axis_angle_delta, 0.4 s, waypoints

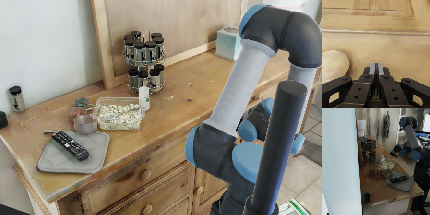R 411 -305 117, 61 10 -79, -15 99 0, 1. Camera -471 584 1083, 70 -43 -57, -52 -86 0

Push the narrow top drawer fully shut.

position: 2.7 0.4 0.0; rotation: 0.65 -0.64 0.41 0.2; gripper: 0.0
